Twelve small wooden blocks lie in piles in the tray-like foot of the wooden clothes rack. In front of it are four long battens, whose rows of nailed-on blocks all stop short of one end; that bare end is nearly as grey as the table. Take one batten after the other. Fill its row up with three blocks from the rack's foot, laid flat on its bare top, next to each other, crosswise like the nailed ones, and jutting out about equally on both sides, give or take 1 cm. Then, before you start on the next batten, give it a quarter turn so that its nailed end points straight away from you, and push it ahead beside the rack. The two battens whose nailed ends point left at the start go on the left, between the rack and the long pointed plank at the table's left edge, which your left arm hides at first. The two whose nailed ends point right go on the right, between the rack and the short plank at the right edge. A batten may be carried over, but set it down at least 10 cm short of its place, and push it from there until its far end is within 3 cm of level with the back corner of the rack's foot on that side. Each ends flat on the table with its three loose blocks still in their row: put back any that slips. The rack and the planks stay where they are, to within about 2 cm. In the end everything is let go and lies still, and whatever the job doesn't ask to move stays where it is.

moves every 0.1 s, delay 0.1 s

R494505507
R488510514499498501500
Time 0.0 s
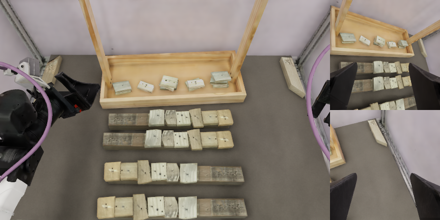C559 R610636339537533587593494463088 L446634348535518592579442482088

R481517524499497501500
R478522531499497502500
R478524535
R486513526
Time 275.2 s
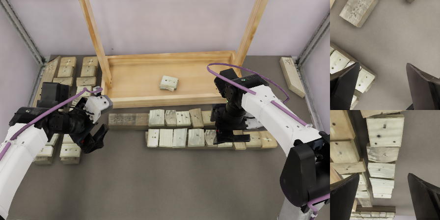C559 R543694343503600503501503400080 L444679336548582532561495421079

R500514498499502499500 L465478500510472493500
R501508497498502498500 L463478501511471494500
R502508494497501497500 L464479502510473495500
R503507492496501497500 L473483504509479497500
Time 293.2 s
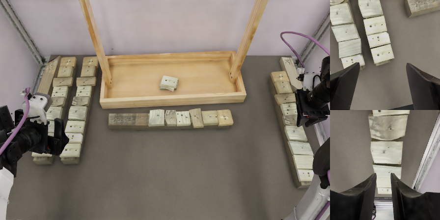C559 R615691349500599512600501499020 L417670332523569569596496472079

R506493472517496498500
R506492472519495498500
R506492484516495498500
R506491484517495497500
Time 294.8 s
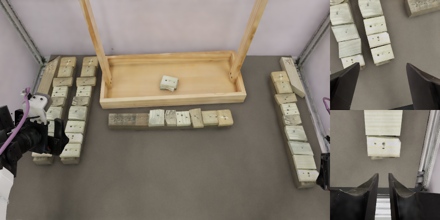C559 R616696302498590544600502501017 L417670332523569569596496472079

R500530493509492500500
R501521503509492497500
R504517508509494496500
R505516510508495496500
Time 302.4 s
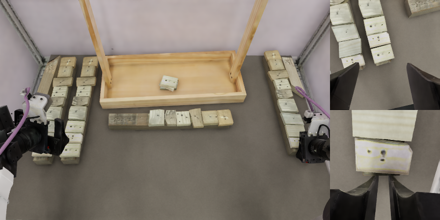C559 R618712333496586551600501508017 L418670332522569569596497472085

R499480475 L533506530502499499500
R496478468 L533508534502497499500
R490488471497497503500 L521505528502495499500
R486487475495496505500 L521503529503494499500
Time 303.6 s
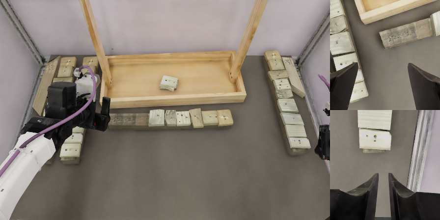C559 R622688329501583556600495506017 L445676354525568569595496469085

R473479503503500508540 L528496533506496499500
R469477510506501508540 L534495538506496499500
R472480509506501507525 L530496533505497498500
R473481512508502506521 L529497531505496498500
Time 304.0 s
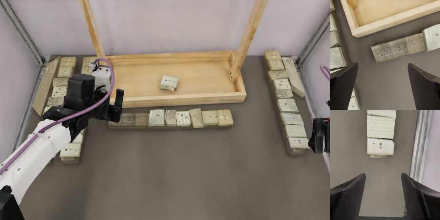C559 R618681332500579561600496506064 L454677362525567570595497469085

R475482517510503506510 L529497532505496498500
R473482523512503505500 L535496536506496498500
R478487519510503505500 L532497530505497499500
R482491514509503504500 L531499529505497499500
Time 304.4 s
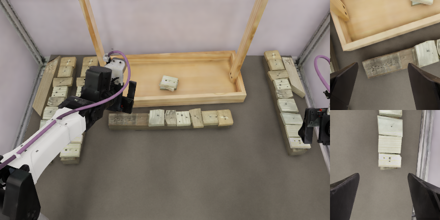C559 R612674339499572570600498504080 L462678370525565572595497470085

R487496509506503504500 L531498530505497499500
R486499508505503503500 L536497536505497498500
R487502504503502503500 L531498529504497498500
R491506499501502502500 L531500528504497498500
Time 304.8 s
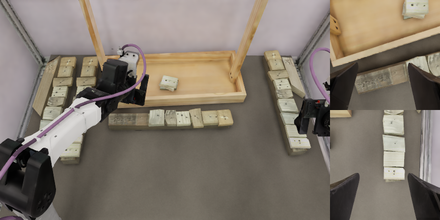C559 R608669346499564577600499502080 L473679380525563573595497470085

R494508495 L531501527504497499500
R496510493498502501500 L536500533504497499500
R495511492497501501500 L530502524503498499500
R495512491496500501500 L530504522502498499500
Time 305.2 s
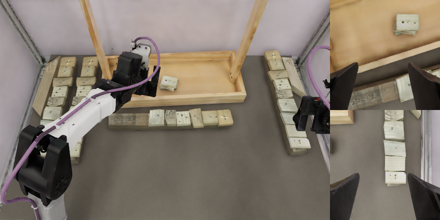C559 R608668347500562579600499501080 L482679389526560576595497470085

R494512491496500502500 L529505521501497500500
R495510492497500502500 L530503524502497500500
R496508493497500501500 L534508524
R498504495 L534514521500498501500
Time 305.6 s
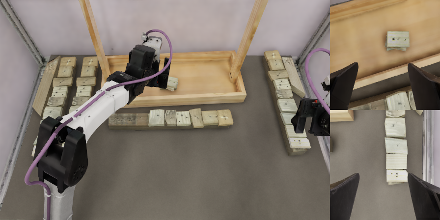C559 R607670345500563578600500500080 L489679396526558577595496471085

R499502497 L526513517
R499502498 L523518516499497501500
L520520514498497501500
L517516513499497501500
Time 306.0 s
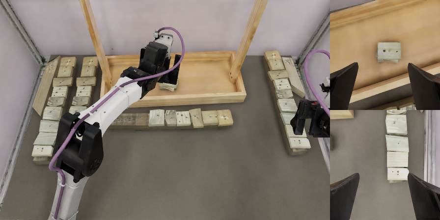C559 R607670344499564577600500500080 L497682403526557578595496470085

L513521509
L509524502498498502500
L507522502
L507519503
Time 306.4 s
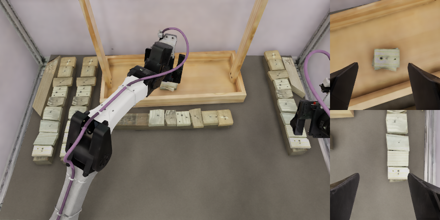C559 R607671344499565576600501500080 L500689406525558577596497471085

L507513504
L507509505
L507506505503498499500
L507506506503498498500
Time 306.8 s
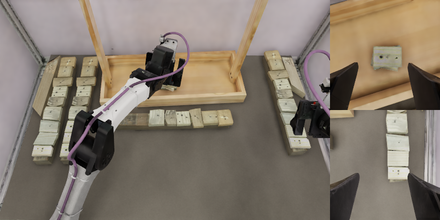C559 R607671344499565576600501500080 L500693407524560576596498471085

L507507506503498498500
L506510506502498499500
L505510504
L505507503
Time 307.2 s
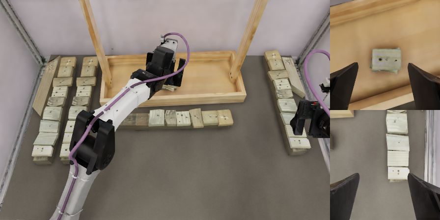C559 R607671344499565576600501500080 L501695408525559577596497471085

L505502503
L505499503503498499500
L505499503503498499500
L505499503503498499500
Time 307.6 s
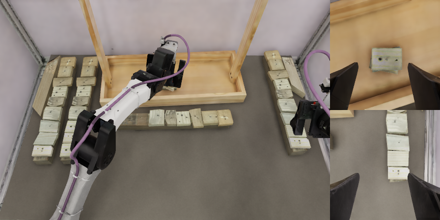C559 R607671344499565576600501500080 L501696408525559577596497471085

L504500502
L504502501
L504503499
L503503499
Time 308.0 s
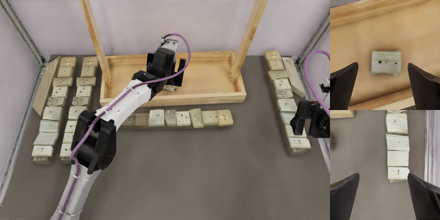C559 R607671344499565576600501500080 L501695409524557578596497473085

hold
hold
L499498501
L499498501
L499498501
L499499500
L499499500
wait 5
L501504503
L503508506
L503514507
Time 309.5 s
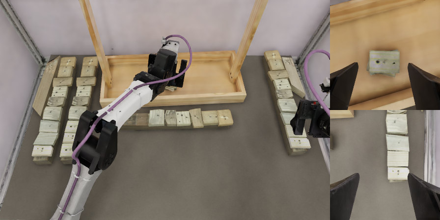C559 R607670344499565576600501500080 L503695409524557579596497473085

L502520505
L500522502
L500518502
L500513503
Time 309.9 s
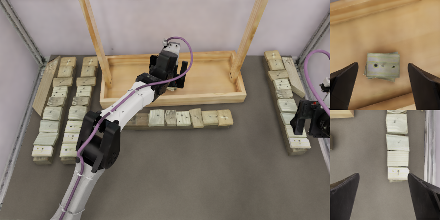C559 R607671344499565576600501500080 L503701410524558578596497473085

L500511502
L500511502
L499515501
L498520499
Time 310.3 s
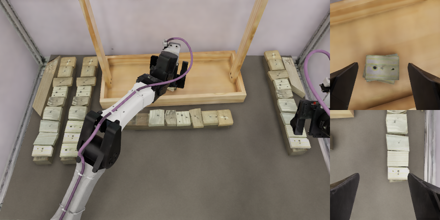C559 R607671344499565576600501500080 L504700411524556579596497473085

L498521498
L497520497497500501500
L497519497497500501500
L497518496497500501500
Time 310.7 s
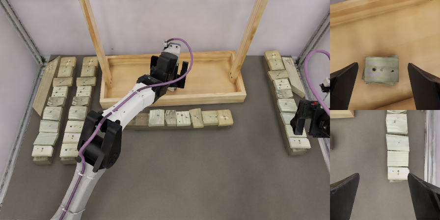C559 R607671344499565576600501500080 L504701411525555580596497473085

L497517497497500501500
L497517496497500501500
L497515496497500501500
L498511497
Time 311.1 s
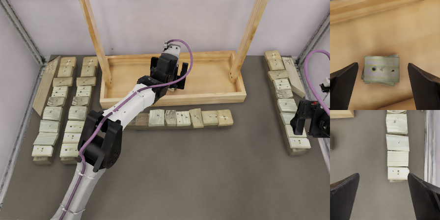C559 R607671344499565576600501500080 L504703411524556579596497473085

L499505499
hold
L501498500
L501498500
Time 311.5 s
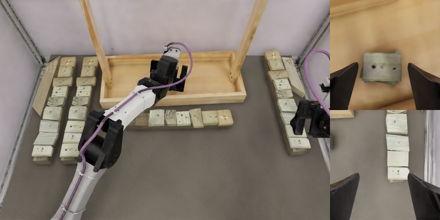C559 R607671344499565576600501500080 L504706410524558578596497473085

L501498500
L501498500
L501498500
L500498500
L500498500
L500498500
L500498500
L500498500
L500498500
L500498500
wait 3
L499498500500500500460
L499498500500500500460
L500498500500500500460
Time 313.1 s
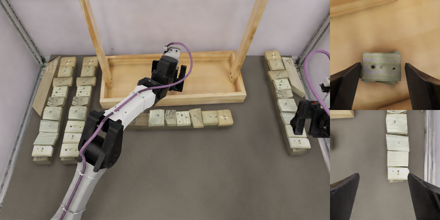C559 R607671344499565576600501500080 L504706410524558578596497473069

L500498500500501500460
L500498500500500500460
L500498500500500500460
L501479501503500499490
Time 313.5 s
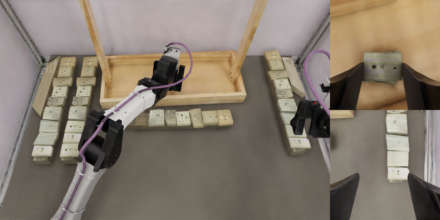C559 R607671344499565576600501500080 L504706410524558578596497473064

L501461503506500497490
L501453501506500497490
L500446499505500497490
L499432494505501497490
L497424489504502498490
L492428480503508499490
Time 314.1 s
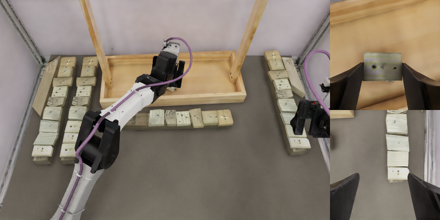C559 R607671344499565576600501500080 L503695409525555579596496472064

L488436473503515500490
L484455468502521502490
L482470468503526503490
L481481474504528502490
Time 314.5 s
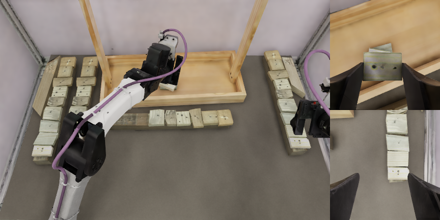C559 R607671344499565576600501500080 L501682400535556575592495461064

L481487475505530502490
L485485475506532501490
L488481474508534500490
L490482473508534500490
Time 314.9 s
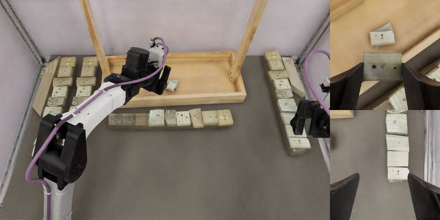C559 R607671344499565576600501500080 L491685391552560561578495438064

L490486472507535500490
L489495470505535500490
L488505467502535501490
L486509462500535501490
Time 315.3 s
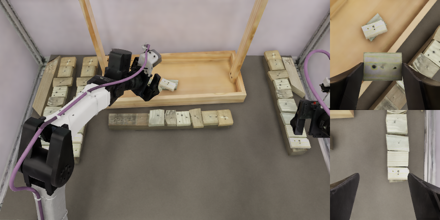C559 R607671344499565576600501500080 L486684385568558546558497419064

L485507459499535501490
L485501458500535500490
L485497456501535499490
L485497456501535499490
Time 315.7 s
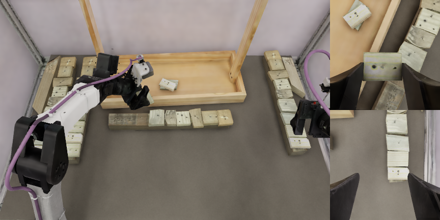C559 R607671344499565576600501500080 L481688377575560527537496407064

L485497457501535498490
L490505466502529497490
L495515473500522496490
L499523478497515496490
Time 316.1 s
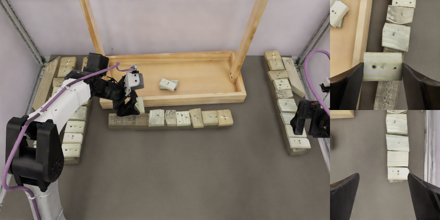C559 R607671344499565576600501500080 L475688369579560508509501400064

L504528482495510497490
L506528485494507497490
L507526487494505497490
L508523491496504496490
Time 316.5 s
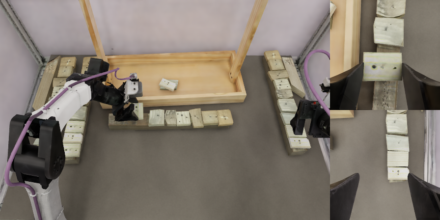C559 R607671344499565576600501500080 L475694367579561503503500400064

L508519492496504496490
L509516493497503496490
L510515493496503496490
L511516492496503496490
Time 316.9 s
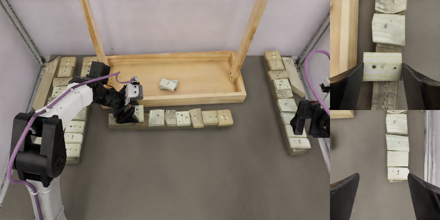C559 R607671344499565576600501500080 L475698367579561503503501400064

L513516491495503497490
L512514490495503497490
L511512489494503497490
L510510489494503497490
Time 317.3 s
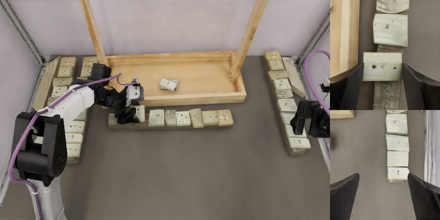C559 R607671344499565576600501500080 L476699367580560504502503400064

L508510489493503497490
L508510489493503497490
L508510489493503497490
L507507490494503497490
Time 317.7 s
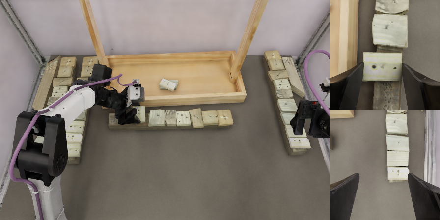C559 R607671344499565576600501500080 L476700367580560503502502400064

L506502491496502498490
L504498494498501499490
L502497497
L500497499
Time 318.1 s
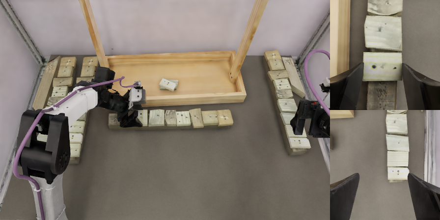C559 R607671344499565576600501500080 L478702365581558498500497400064

L499498500
L498498500
L498498501
L499498501
L499498501
L499498501
L498498501
L499498501
L499498501
L499498501
L499498501
L499498501
L499497501
L499497501
L499498501501500500522
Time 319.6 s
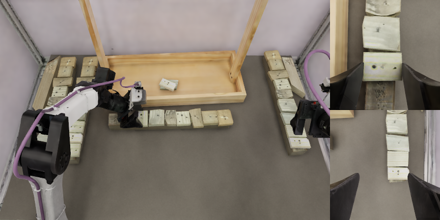C559 R607671344499565576600501500080 L478702364581558498500496400064

L499499502501500500522
L499500501500500500520
hold
hold
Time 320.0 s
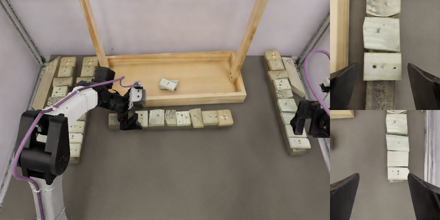C559 R607671344499565576600501500080 L478702364581558498500497400084

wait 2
L500488502503500499500
L501476504506500499500
L501471503505500499500
L501469502504500499500
L502471505500497500500
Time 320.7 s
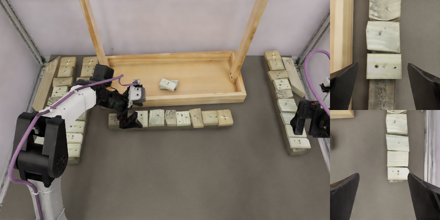C559 R607671344499565576600501500080 L478696365582558501500501400084

L505473509496494501500
L511478520495486502500
L515483528495479503500
L520492533496475504500
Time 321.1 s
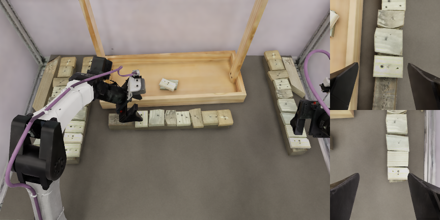C559 R607671344499565576600501500080 L479690368581558504507498400084

L523493539499472504500
L523493546501470503500
L522493551502469503500
L521495554503468502500
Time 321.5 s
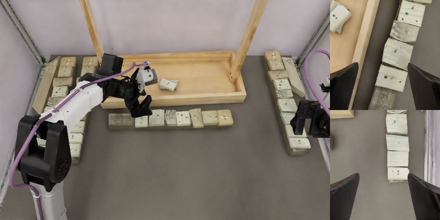C559 R607671344499565576600501500080 L486688375575563521532494405084

L520501554502468502500
L520509551500467503500
L519512550499467503500
L519510550499467502500
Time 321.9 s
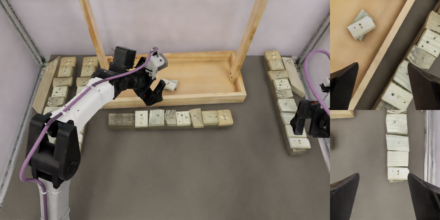C559 R607671344499565576600501500080 L493687387565565540556496417084

L518509549500467502500
L515512545499469502500
L512518539498472503500
L506520526497479503500
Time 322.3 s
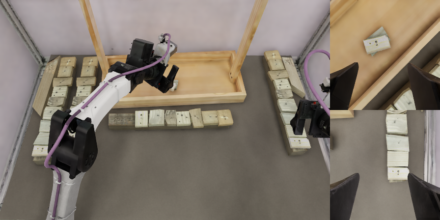C559 R607671344499565576600501500080 L499686399552564556575497434084

L501527518497484503500
L499528513497488503500
L500525515499490502500
L503523516500492501500
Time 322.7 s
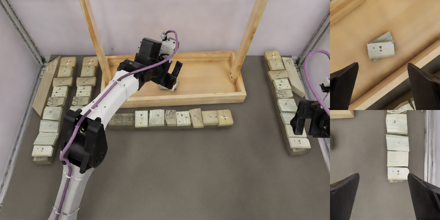C559 R607671344499565576600501500080 L500690403545567559582496443084

L503521513500494501500
L503519511501495501500
L503518511502496501500
L503518511502497501500
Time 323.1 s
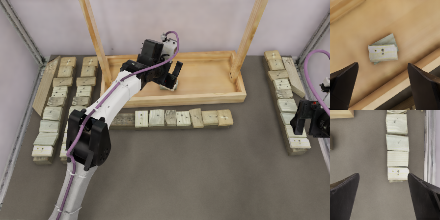C559 R607671344499565576600501500080 L500693404543568559583495445084

L503519512502497501500
L504519512502497501500
L503515512503497501500
L503510511503497500500
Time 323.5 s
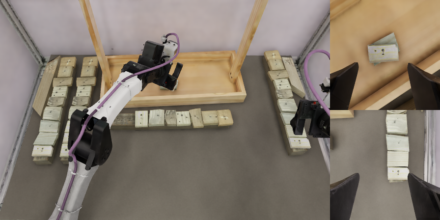C559 R607671344499565576600501500080 L500696405543569559584495445084

L503507511504497500500
L503507511504498500500
L503507511504498500500
L503506510503498500500
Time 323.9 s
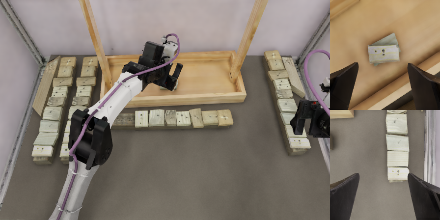C559 R607671344499565576600501500080 L500697405542568560584496446084

L503504507503498500500
L502500504
L502497501
L502497499
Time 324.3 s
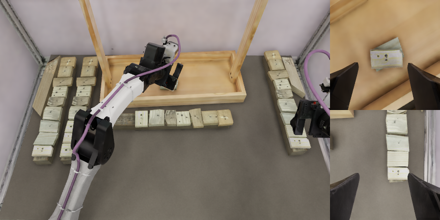C559 R607671344499565576600501500080 L500699408541567562585497448084

L501499497
L500501496
L499501497
L499500497
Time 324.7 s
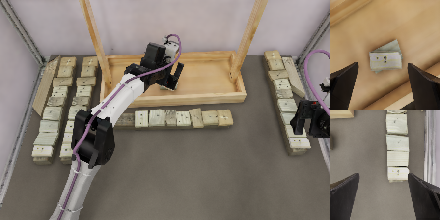C559 R607671344499565576600501500080 L501699408541566562585497447084

L499497498
L499497498
L499497499
L500495499
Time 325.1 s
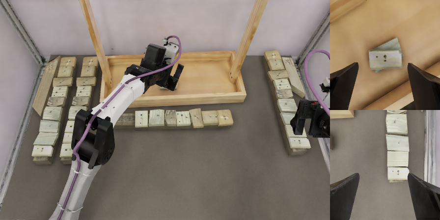C559 R607671344499565576600501500080 L500700407541567562585497447084

L500494500
L500494500
L500494500
L500494500
L500494500
L500494500
L500494500
L500494501
L500494501
